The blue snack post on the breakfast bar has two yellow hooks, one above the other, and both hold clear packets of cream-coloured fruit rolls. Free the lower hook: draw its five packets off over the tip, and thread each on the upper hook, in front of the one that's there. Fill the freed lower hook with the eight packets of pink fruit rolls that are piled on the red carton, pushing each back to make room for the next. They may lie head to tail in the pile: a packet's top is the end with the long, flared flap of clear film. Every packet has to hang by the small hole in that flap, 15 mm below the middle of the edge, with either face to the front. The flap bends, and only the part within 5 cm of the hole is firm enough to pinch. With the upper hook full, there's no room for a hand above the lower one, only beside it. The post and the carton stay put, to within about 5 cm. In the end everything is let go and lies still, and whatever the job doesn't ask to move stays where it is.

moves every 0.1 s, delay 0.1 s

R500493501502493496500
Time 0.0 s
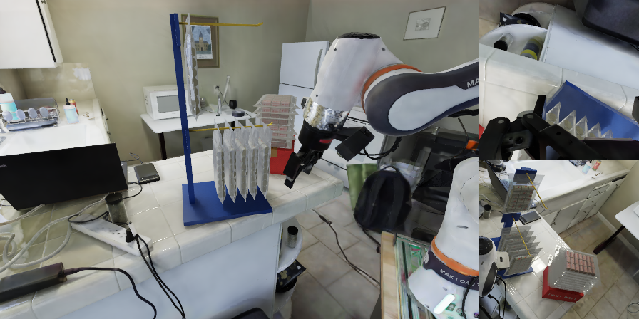C525 R536581385482597519431501427086e660496339

R500487501505487493500
R501480502507481489492
R500474502508478487492
R498472504508476486489
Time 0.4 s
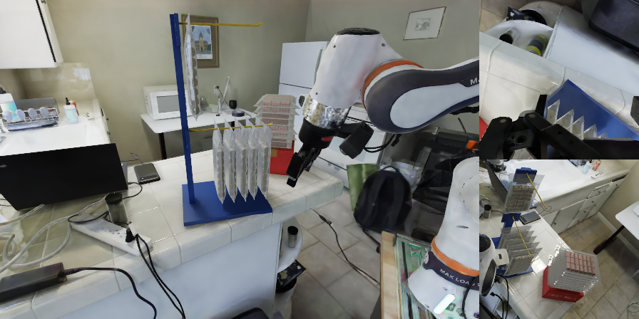C525 R536577385486597522443510419078e660496339

R498472505508476486495
R497473507508476485492
R498474508508476485500
R497474509508476485493
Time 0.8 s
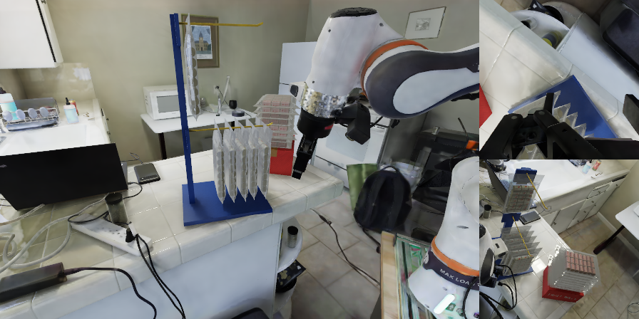C525 R536571386492596527463522410070e658495340

R498474510508475485495
R498474511508475485492
R498474511508476485495
R498475512509476485492
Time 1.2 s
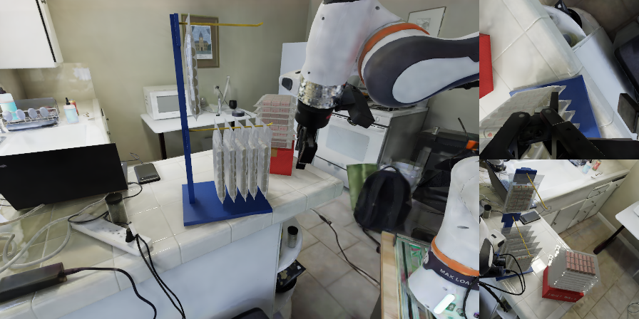C525 R536565388497594534489533406061e656494342

R498476513509476485500
R498476513509476485491
R498476513508476485500
R498477514508476485492
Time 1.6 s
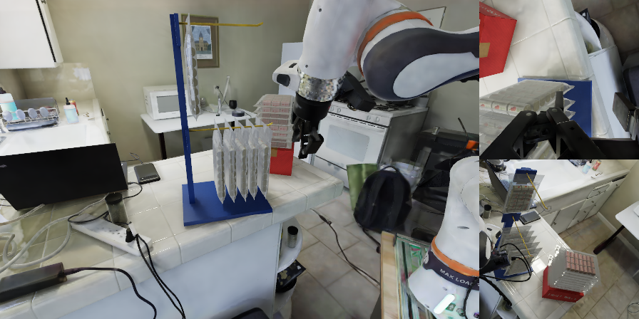C525 R536558392501590543520542412051e654493344

R498478515508476485500
R498479515508476485493
R498480515508476485500
R498480515509476485492
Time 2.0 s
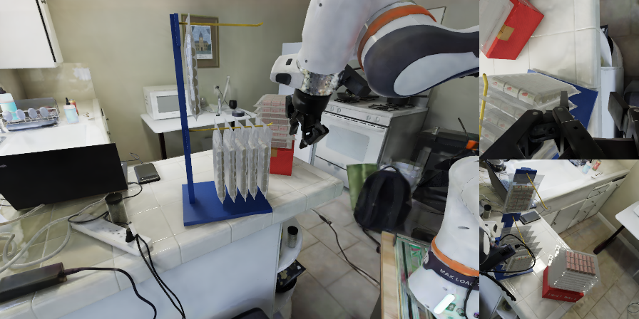C525 R536554395502587550543544421044e654493345

R498481516509476485495
R498482516509477486492
R498483516509477486500
R498484516508476486492
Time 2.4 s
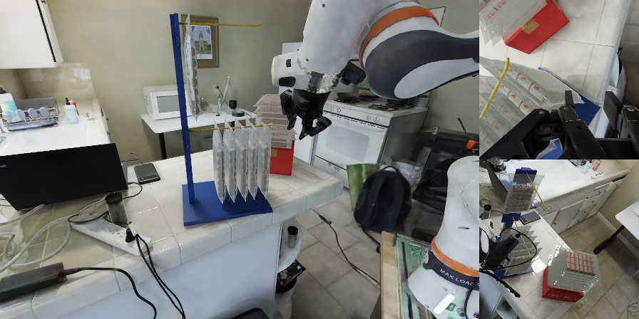C525 R535550399501582558566543438035e654493346

R498486516508476486500
R498488517508475487492
R497489517509475488500
R498493517509474488495
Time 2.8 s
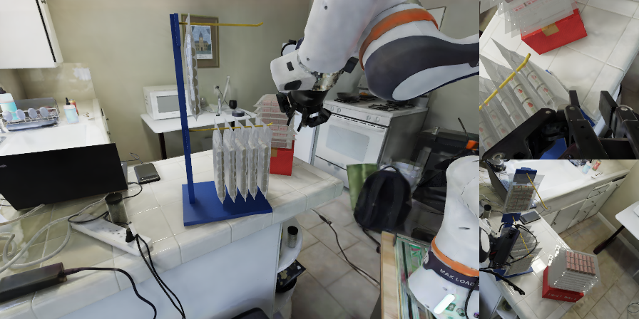C525 R535547404499577564584535458025e655493347

R500495516509474488500
R501496515509474489500
R501497514509474489500
R501499514509474489500
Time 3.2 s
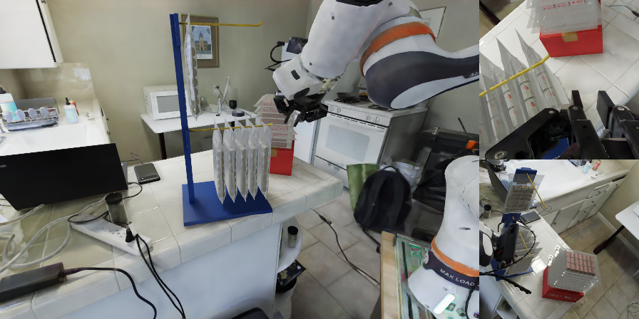C525 R533546408493572569595525483022e657493348

R501501514509474488500
R502502512508476489500
R502503510507478491500
R502502508506480492500
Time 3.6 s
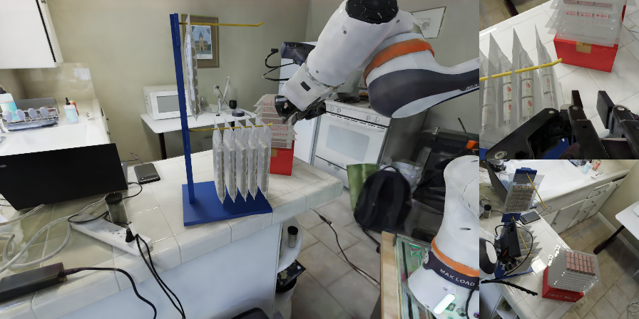C525 R532547413486568572599513507022e661494349

R501502507506482493500
R501502507506483493500
R501502507505483493500
R501501505504487496500
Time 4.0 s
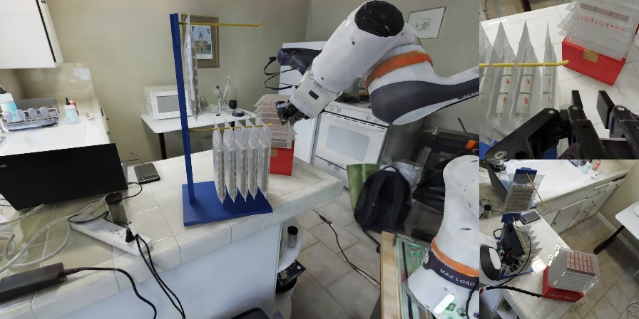C525 R532549415480566573597503524022e663495350

R502499502502491498500
R502498500502494500500
R502497499501496501500
R502496499501497501500
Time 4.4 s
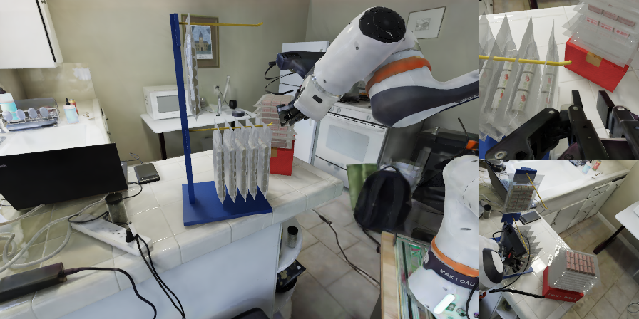C525 R532550417478565572595499530022e665495350

R502496499501497501500
R502497499
R502498500
hold
